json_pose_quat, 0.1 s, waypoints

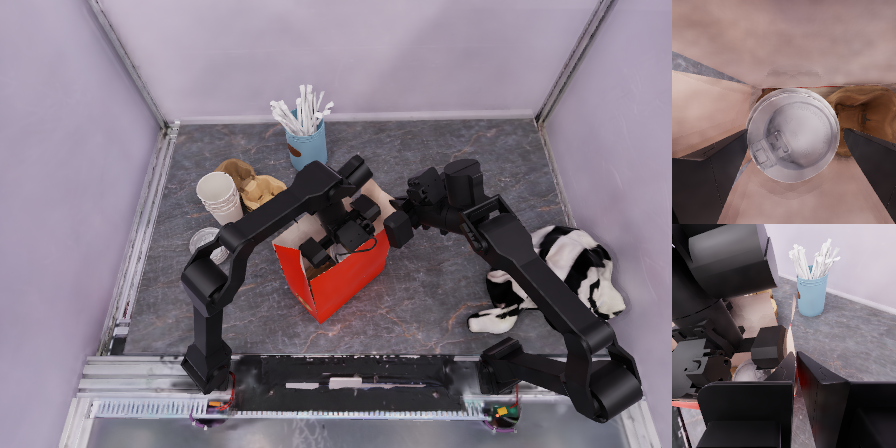R 297 -88 255, 54 66 -52, 70 -70 -15, 1. L 255 9 135, -10 -23 -97, -66 75 -11, 86. Camera -150 0 971, 49 4 -87, 1 -100 -4
{"right": {"position": [0.297, -0.088, 0.255], "rotation": [0.247, -0.819, -0.301, -0.422], "gripper": 0.001}, "left": {"position": [0.255, 0.009, 0.135], "rotation": [0.086, 0.345, -0.930, 0.091], "gripper": 0.086}}

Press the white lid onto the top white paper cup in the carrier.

{"right": {"position": [0.297, -0.088, 0.256], "rotation": [0.244, -0.819, -0.302, -0.422], "gripper": 0.000}, "left": {"rotation": [0.087, 0.343, -0.930, 0.096]}}
